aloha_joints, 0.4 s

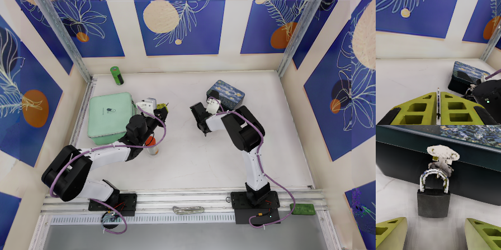R joints 32 121 64 3 44 42, 450 -164 24, 72 -37 -58, -43 -90 4, 51. L joints -35 80 31 45 -7 -17, 358 77 226, 88 -47 -7, -43 -86 29, 1. Camera -186 -37 961, 52 1 -86, -1 -100 -2
[-0.615, 1.391, 0.540, 0.788, -0.129, -0.292, 0.01, 0.557, 2.109, 1.125, 0.044, 0.775, 0.726, 0.55]

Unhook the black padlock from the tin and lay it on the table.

[-0.615, 1.391, 0.540, 0.788, -0.129, -0.292, 0.00, 0.519, 2.156, 1.175, 0.087, 0.748, 0.695, 0.56]
